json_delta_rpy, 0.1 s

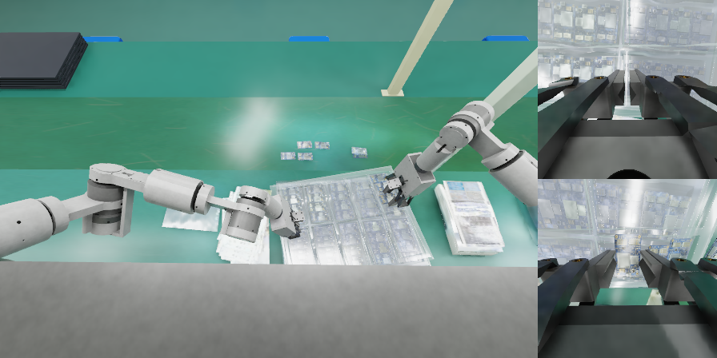R 448 -394 106, 1 -1 -100, 98 18 1, 33. L 342 -77 89, 7 -34 -94, -98 -19 0, 6. Base. Camera 107 2 898, 46 1 -89, 1 -100 -1

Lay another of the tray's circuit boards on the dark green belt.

{"right": {"position": {"x": 18.6, "y": 13.9, "z": 2.9}, "rotation": {"roll": 0.4, "pitch": -0.7, "yaw": -0.9}, "grip": 0.35}, "left": {"grip": 0.00}}
